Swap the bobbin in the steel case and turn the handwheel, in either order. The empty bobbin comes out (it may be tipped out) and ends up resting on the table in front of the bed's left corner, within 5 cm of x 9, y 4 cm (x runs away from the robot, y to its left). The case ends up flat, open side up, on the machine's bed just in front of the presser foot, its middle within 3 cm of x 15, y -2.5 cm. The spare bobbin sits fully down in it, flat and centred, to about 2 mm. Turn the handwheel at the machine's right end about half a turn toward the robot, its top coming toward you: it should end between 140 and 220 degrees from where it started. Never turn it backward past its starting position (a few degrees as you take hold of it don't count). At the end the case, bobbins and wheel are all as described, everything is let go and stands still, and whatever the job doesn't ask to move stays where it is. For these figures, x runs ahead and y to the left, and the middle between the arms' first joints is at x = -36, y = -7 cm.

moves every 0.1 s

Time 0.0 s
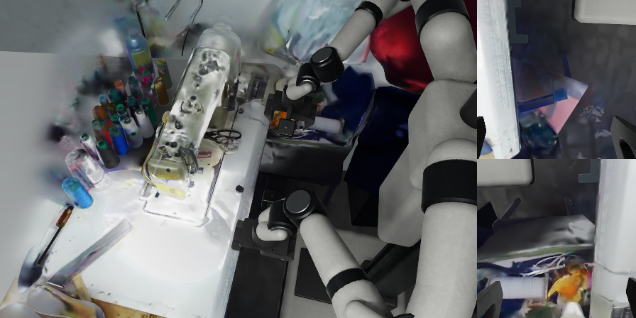C557 R536714418499600501403499525090e602626458 L515717326500600498598500479089e555628263

R495491509501500501492
R488481518503500503492 L502502498
R481469532505500505481 L502502498
R476461542507500507486 L502501499
R474456548508501507477e517468492 L502501499
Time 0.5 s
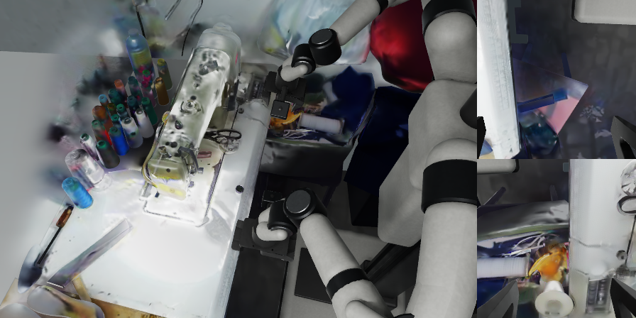C557 R529703430493600507403492523062e606620457 L515717326500600498598500479089e555628263

R474454548508501507484e515471491
R473453548507501508477
R472456549507500509486
R474465555507501510481
R475471558506501510488
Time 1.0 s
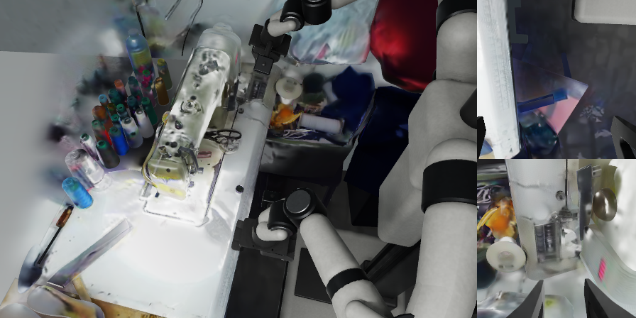C557 R516684454479596518405476522025e611611455 L515717326500600498598500479089e555628263

R474478560506501512484
R473483562506501513491
R475490561504501512490
R474491561504501513494
R473499556504501511491
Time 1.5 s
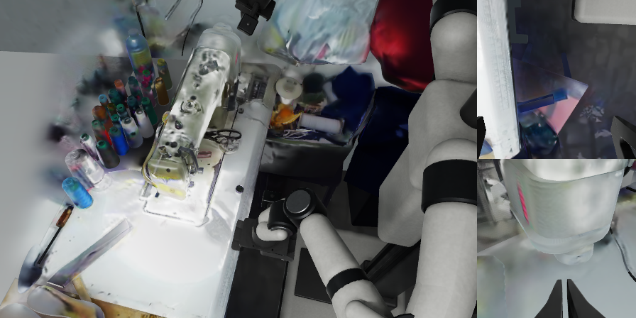C557 R504676484461588527413455521004e611613456 L515717326500600498598500479089e555628263

R472508548502499509500
R473516537500498506500
R477519532500499504500
R480516524500499504500
R482513518499499503500
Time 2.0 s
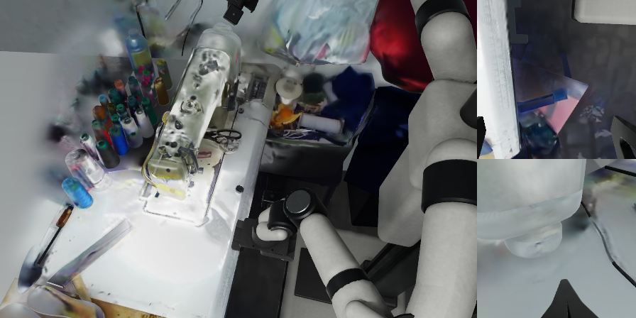C557 R492683506451583529419445520000e599623459 L515717326500600498598500479089e555628263

R489506509
R495501501
R498498498
R498497499
R498497499
R498497499
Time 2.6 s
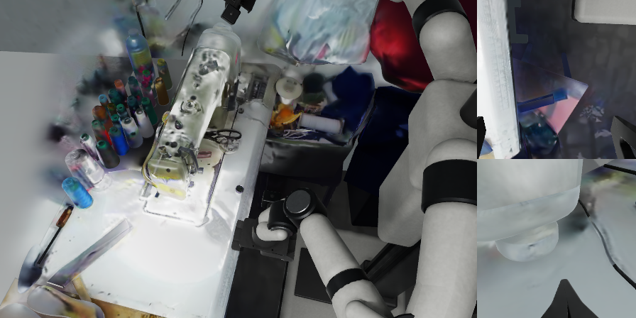C557 R491685507451582528419445520000e596626459 L515717326500600498598500479089e555628263

R498497500
R499498500
hold
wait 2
R496510503501500502500
R493520506501500504500
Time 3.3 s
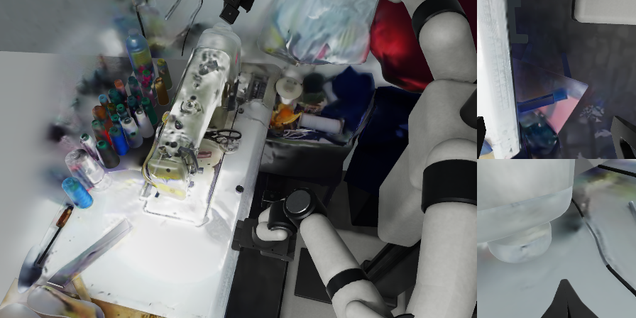C557 R489685508448581529421442519000e595627459 L515717326500600498598500479089e555628263

R491531506500500504500
R492536506500500503500
R484530505500500503500
R477524504500500503500
R485516499
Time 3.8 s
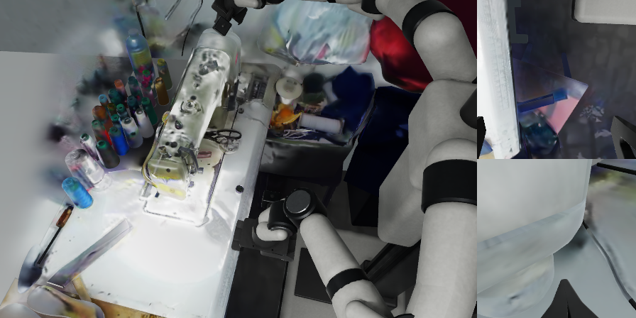C557 R483697513444577531424438518000e588637458 L515717326500600498598500479089e555628263

R496512494
R504510498
R507510500
R510512500
R512513500
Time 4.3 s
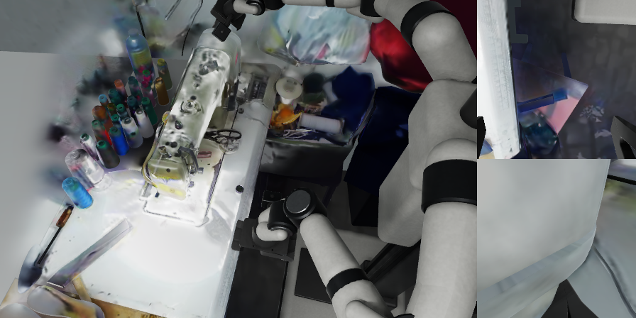C557 R481700510441575530425435517000e588639458 L515717326500600498598500479089e555628263

R518512499
R522511498499501496500
R526511499498501493500
R528512497498500492500
R528514498498501491500
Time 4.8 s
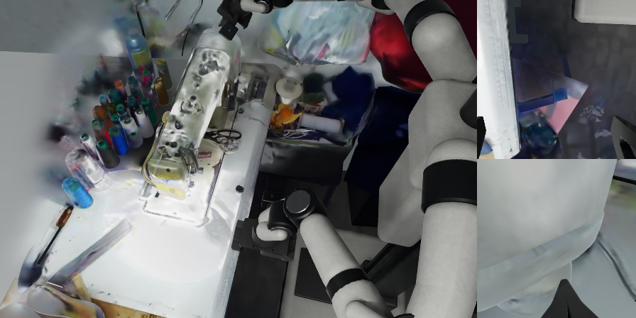C557 R487698508442576529424437516000e593634459 L515717326500600498598500479089e555628263

R527515499498502491500
R520505499498502493500
R516493501498501495500
R494489506500501500500
R473488510502501504500
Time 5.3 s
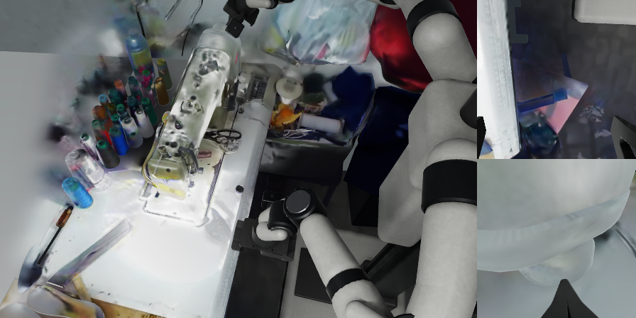C557 R491696511447579530422441518000e595632459 L515717326500600498598500479089e555628263

R465502506501500505500
R469518497499499504500
R486520496
R499516497
R505509500
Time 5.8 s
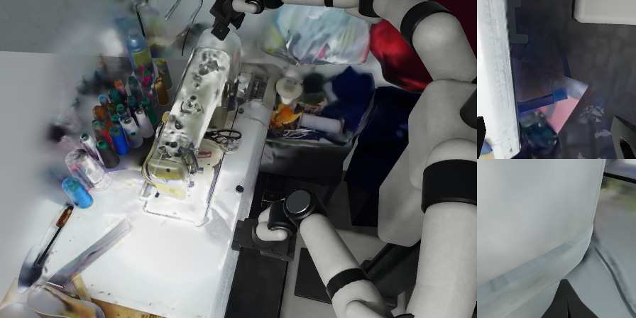C557 R481700511443577529425437518000e587639457 L515717326500600498598500479089e555628263

R506509500
R510512500
R512513500
R517512499499500497500
R522511498499501495500
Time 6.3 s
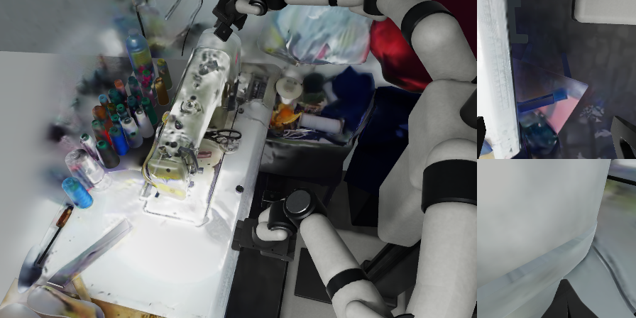C557 R483699510440575530426435516000e590638458 L515717326500600498598500479089e555628263

R526511498498501494500
R528512497498501492500
R527514497498501492500
R527515499498501491500
R520505499498501493500
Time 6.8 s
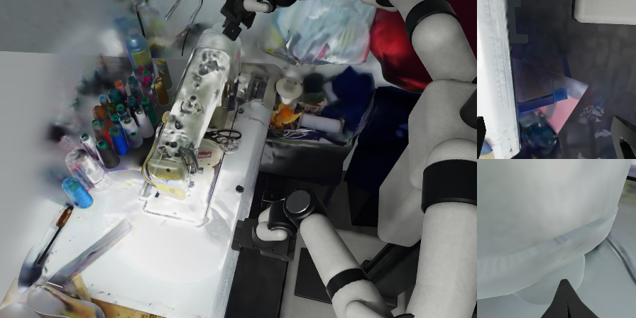C557 R489698508444578529423438516000e595633459 L515717326500600498598500479089e555628263

R515493500498502495500
R494489506500501500500
R473488510501501504500
R466501506501500505500
R469519497499499503500
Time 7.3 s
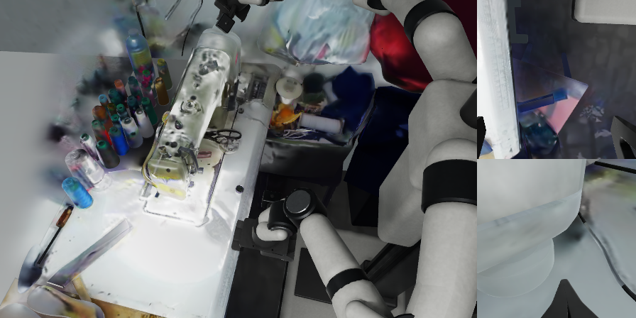C557 R483695512444577531424437517000e590635458 L515717326500600498598500479089e555628263

R485520496
R499517496
R505509500
R507508501
R510512500
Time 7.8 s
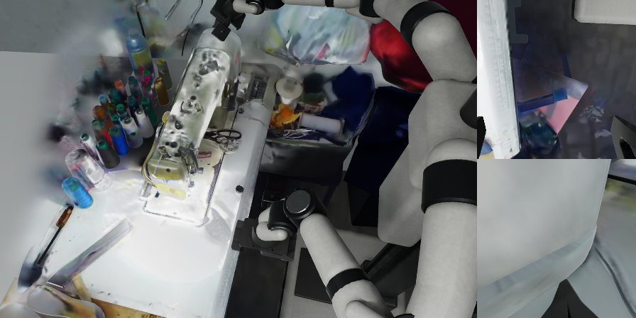C557 R481700510442576530425436517000e587639457 L515717326500600498598500479089e555628263

R512513500
R517512499
R522511498499501496500
R526511498498501493500
R528512497498501492500
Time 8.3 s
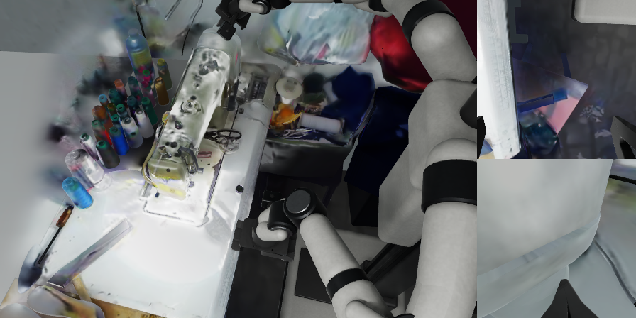C557 R485698509441575530425435516000e592636459 L515717326500600498598500479089e555628263

R528514497498501492500
R527515499498501492500
R519504499498501493500
R514493500498501494500
R509493502499501497500
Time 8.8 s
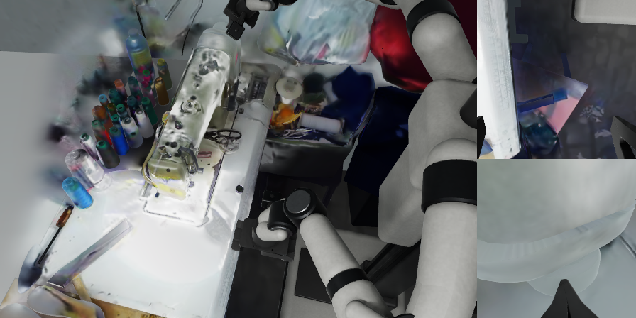C557 R493698508448581528420442518000e597631460 L515717326500600498598500479089e555628263

R504495503
R502499500
hold
hold
R502500501
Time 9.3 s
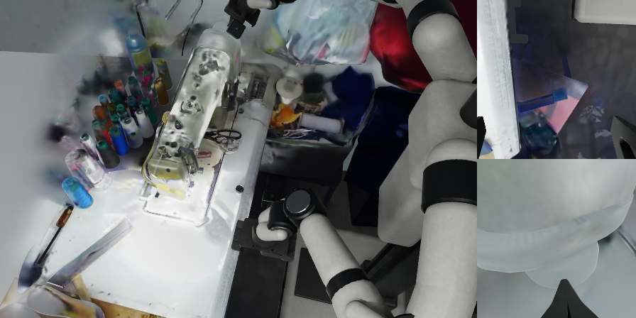C557 R493697508448581528420443518000e597631460 L515717326500600498598500479089e555628263

hold
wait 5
R509492491501501498514
R517484483501502495507
R523480471496506495508
R527481464490511496500
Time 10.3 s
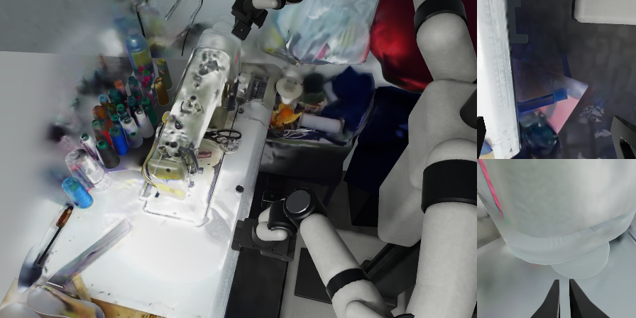C557 R501693498455585527418449526008e604623459 L515717326500600498598500479089e554628264

R521501458481515499508 L498503511498505502500e489497511
R513518459474519502506 L498506522495511504500e479501520
R510528459472521504508 L494507541494518507487
R510532457472520504506 L491508551492523509487
R511532459472521504508 L495513556490526509483
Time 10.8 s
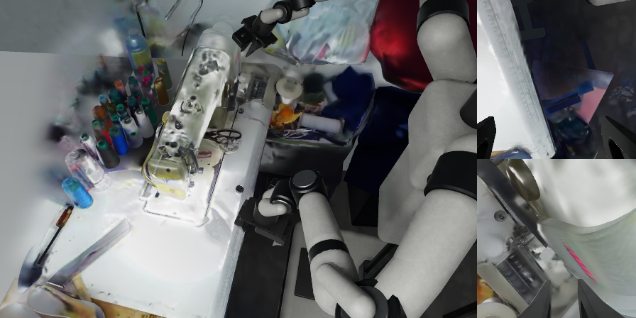C557 R506701475454589499438469572021e608621459 L513722340489599487589504454073e543631277

R511531461472521504506 L496514561489527509490
R509535466475523506506 L493512564489528510484
R506539471478525509500 L494511564489529510490
R502544481485528512500 L496512562489528510485
R498546490490530514500 L497513561490528509490
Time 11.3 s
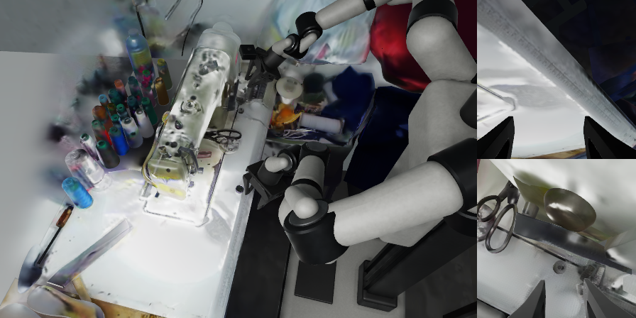C557 R508718462435575492482494598027e608629460 L510730369464591479557504418046e530635308

R495545496494528513500 L495515553492524508490
R493544495496526513500 L492518544493520508500
R494541500498522510500 L491521531495514506500
R497541500498519508500 L492524521496510503500
R497533502499513505500 L493520515498508502500
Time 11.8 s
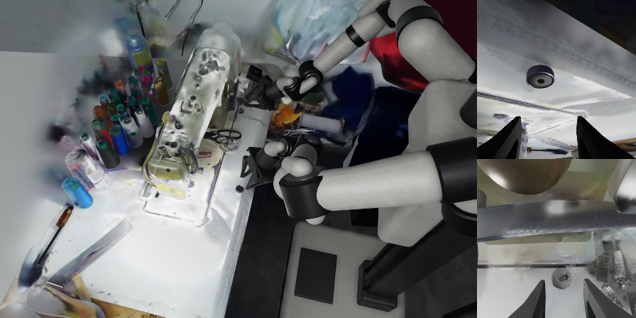C557 R510741461425564517523501597027e600646459 L504739385449584481534500406039e530641326

R489517502502508504500 L494516512500506503500
R474491503503503507500e469495487 L500509510500504501500
R477486498502500505500 L503504506
R492496496 L502501503
L501500502
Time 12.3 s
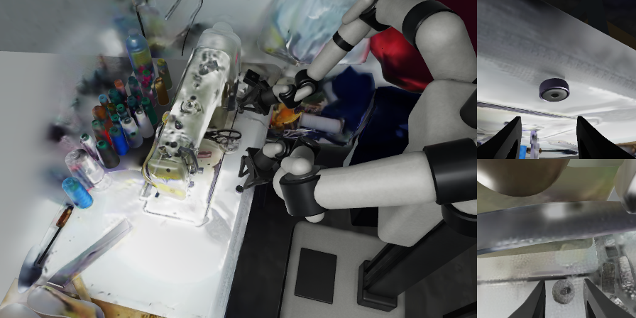C557 R504741462423559522527500596027e589644454 L503742387447583483530500405039e530644328

R501502500
hold
hold
hold
hold
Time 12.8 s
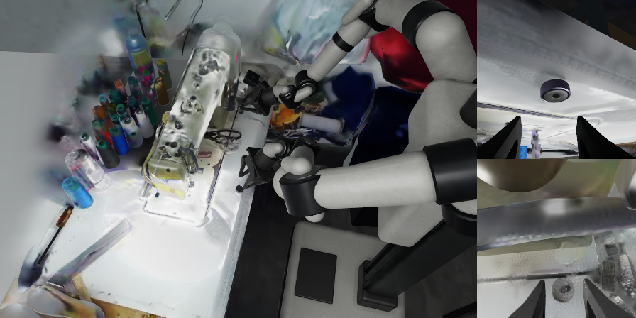C557 R504742462423559523528499596027e588645454 L504742387447583483529500404039e530644329

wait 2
R495504501 L494507496503500507500
R491508502 L489513492505500513500
R493511499 L495516491502500508500
R497512496 L499512497
R500511496 L499506503
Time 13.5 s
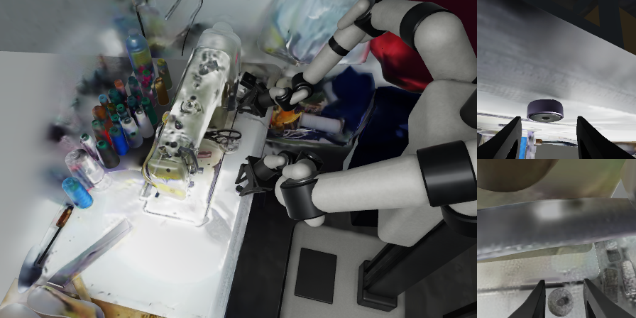C557 R502745463423559524529499596027e586648453 L501748384437577486528506404039e531649329

R501509497 L499505502
R500506497e493501495 L501505500
R499505497e492500495 L501504501
R499504496 L501503501
R499504497 L500503501
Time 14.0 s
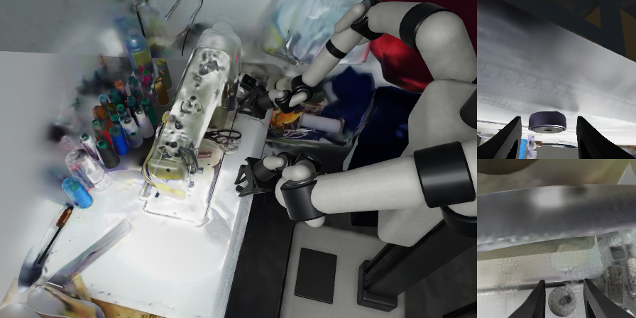C557 R501747463423559524529499596027e584649451 L500750385437577486529506404039e532651329

R501504498 L500502501e500506495
R501504498 L500502500e500506495
R501504497 L502503497
R501503497e496499497 L500502494
R501502497e496498497 L501501496
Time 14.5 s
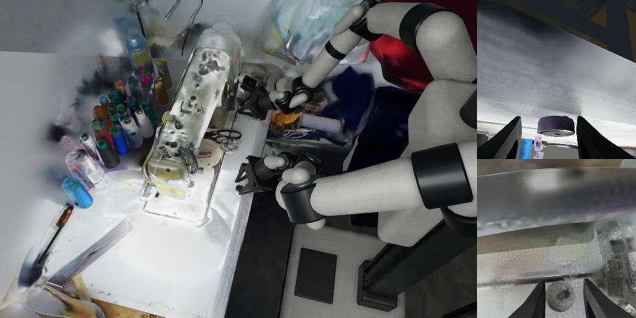C557 R503749463423559524529499596027e583649451 L501750387436576489526508404039e532653329

R499500497 L501501496
R498499499 L501501496
L500501497
L500501498
L500500498500499499493
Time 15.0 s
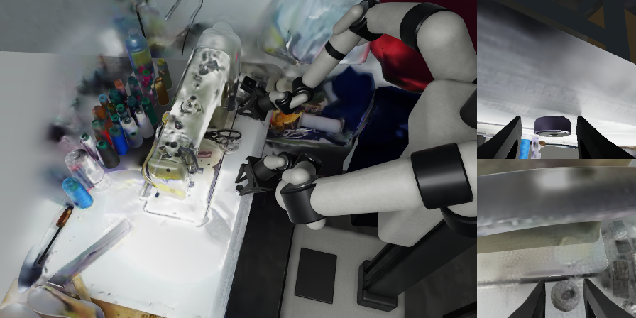C557 R502749463423559523528499596027e583649451 L501750386437577488527507404037e532653329

L500501498500499499493
hold
hold
hold
hold
R500500500500500500487 L501500500500500500488
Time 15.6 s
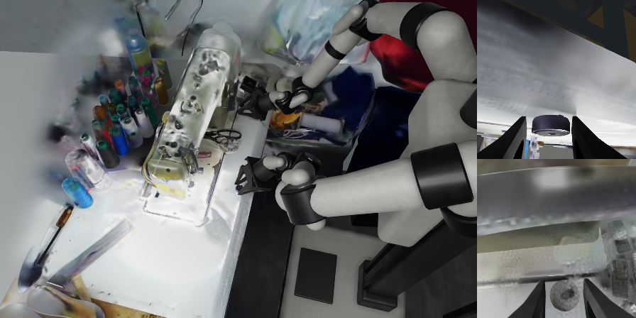C557 R502749463423560523528499596024e583649450 L500750386437577487528507404030e532653329

R500500500500500500487 L501500500500500500488
R500500500500500500493 L501499500500500500493
L499499498
L498498499
L497498499
R500500500500500500506 L498498499500500501506
L498498499
L497497499
L498498500
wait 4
R500496500 L500492500501496494500
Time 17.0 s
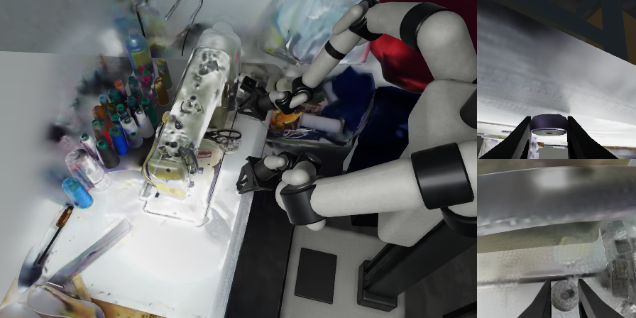C557 R502749463423560523528499596019e583649451 L502750385439578487529506405025e531652327

R500492500 L500484499502492488500
R500487500 L496475497506487483500
R501485502 L497474493509485480500
R503484502501500500500 L493485486518484483500
R503483499501499500500 L490496483526484487500
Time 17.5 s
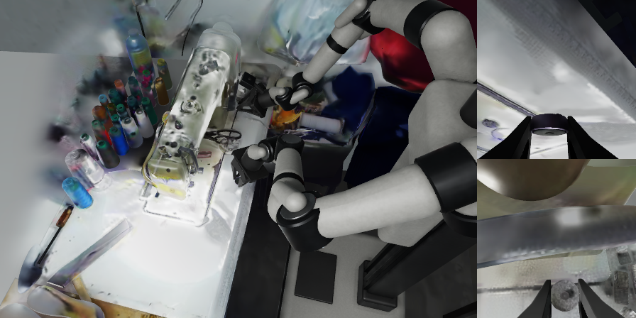C557 R501742461422559521526501597019e584644451 L499738385467594496553514416025e529647312

R504487490501495500500e499484499 L492506480529484489500
R504491484501492500500e497486497 L495509481529484490500
R501494478500491500500 L495508485530484491500
R496493471499490501500 L494506485531484491500
R497494470499489501500 L495508484531484491500
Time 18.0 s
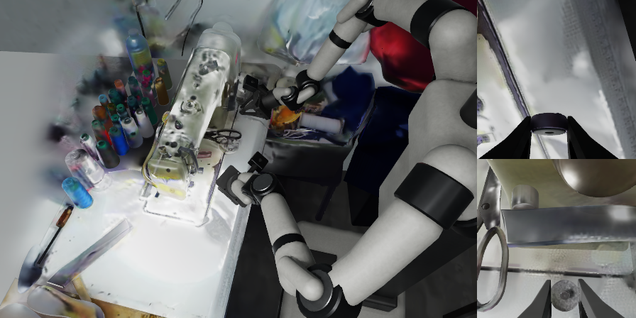C557 R503739452421560511513499599019e584639451 L494738378478589540576541450025e537657286

R503498474500490501500 L496508483530484491500
R502497477500491501500 L496507485530484490500
R501497477500491500500 L496506486531484490500
R500497478500492500500 L494506486531484491500
R501497480500492500500 L494509483530483491500
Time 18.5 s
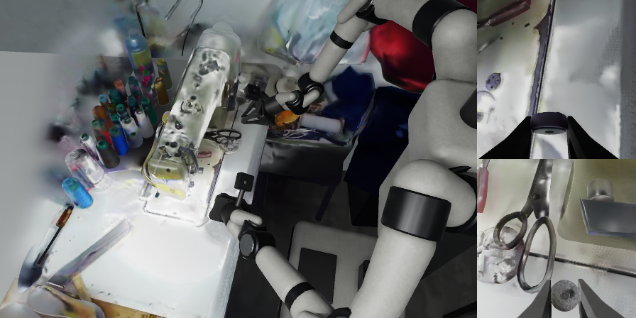C557 R504738442419559499498499600019e583637450 L490738373475558577591542498025e549667274

R502498481499492500500 L493508484530483491500
R502498483500493500500 L493506486530484491500
R501498484500494500500 L493505487529484491500
R501498484500495500500 L494504490529485491500
R501499486500495500500 L496503493526487492500
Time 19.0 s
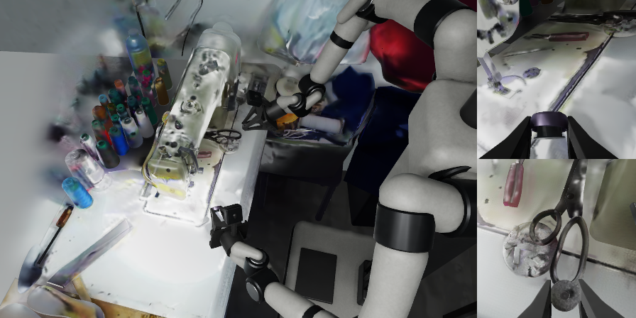C557 R505738436420559492489500599019e583636450 L485738365460522589591521536025e557680274

R501499487500495500500 L496504493521489493500
R501499492500497500500 L498502496517491495500
R501499495 L497502497515492496500e514521511
R500500497 L499502499509496498500
R501500497 L502503500503498499500
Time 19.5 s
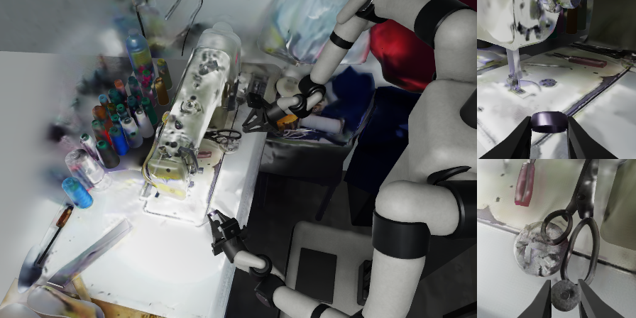C557 R505737433420559489486499599019e583636450 L482739362449502586586502551025e563690278

R500500497
R501500497
hold
hold
hold
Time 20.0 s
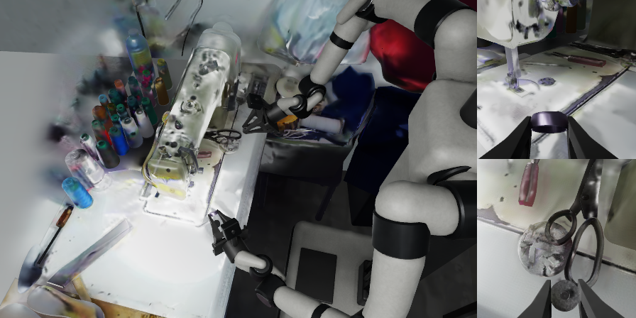C557 R505737432420559488485500599019e582636450 L483739362448502586586501551025e563690279

hold
hold
hold
hold
L500500501494504503500
L500500502487507506500
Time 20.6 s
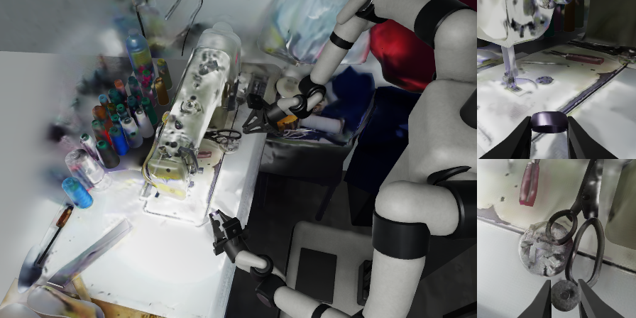C557 R505737432420559488485500599019e582636450 L483739363450504587587506549025e563689278

L499498503478511511500
L498496503473514515500
L498496502470516517500
L498497501468517517500
L497496501468517517500
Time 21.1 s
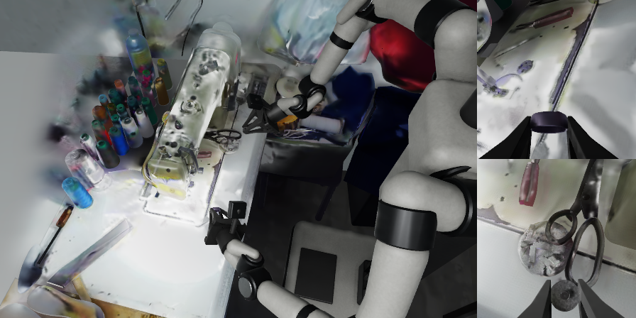C557 R505737432420559488485500599019e582636450 L484740365466534588589542518025e555678273

L497496501468517517500
L499497502467518517500
L499497501467517517500
L497496501468517517500
L497495501468517517500
